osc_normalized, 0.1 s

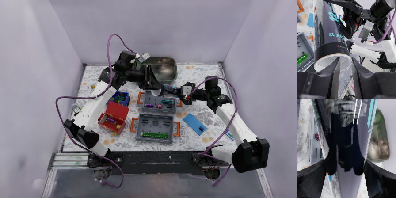R 313 -136 232, 40 83 -39, 82 -13 56, 66. L 255 -1 375, 21 -87 -45, -29 -50 82, 21. Camera -196 38 975, 54 1 -84, 0 -100 -1

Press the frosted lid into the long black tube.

[0.001, 0.002, 0.002, 0.000, 0.000, 0.000, -0.06, -0.014, 0.042, 0.034, 0.000, 0.000, 0.000, 0.53]
